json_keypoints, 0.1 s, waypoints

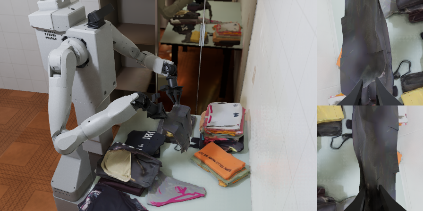R 523 -103 337, 54 46 -70, 81 -8 58, 17. L 543 51 336, 40 -58 -71, -82 12 -56, 16. Camera 962 -1461 1389, -27 78 -56, 94 33 0
{"right": {"points": [457.7, -158.6, 421.5, 507.6, -101.6, 326.6, 537.8, -104.5, 348.1]}, "left": {"points": [494.9, 121.0, 421.4, 528.0, 53.4, 326.1, 557.5, 49.0, 346.4]}}

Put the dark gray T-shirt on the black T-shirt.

{"right": {"points": [407.5, -154.5, 376.7, 463.1, -96.7, 286.8, 479.3, -97.5, 298.5]}, "left": {"points": [440.8, 127.7, 375.8, 484.6, 61.2, 285.5, 500.8, 59.2, 297.0]}}
